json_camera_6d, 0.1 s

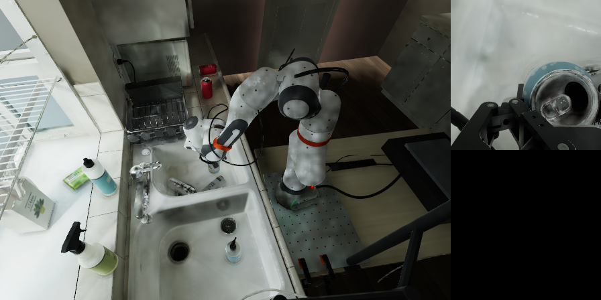R -64 61 1189, 23 49 84, 48 70 -53, 66. Camera 900, 0 -62 -78
{"arm": {"position": [-0.064, 0.061, 1.189], "rotation": [0.850, -0.522, 0.076, 0.477, 0.699, -0.534], "gripper": 0.066}}

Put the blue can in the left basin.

{"arm": {"position": [-0.063, 0.061, 1.181], "rotation": [0.843, -0.535, 0.062, 0.479, 0.692, -0.541], "gripper": 0.066}}
